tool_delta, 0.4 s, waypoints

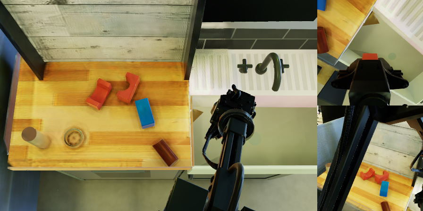R 139 662 159, 2 100 0, 80 -1 60, 29. Camera 817, 1 95 30, 100 -1 0

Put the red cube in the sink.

R459552576501501510489
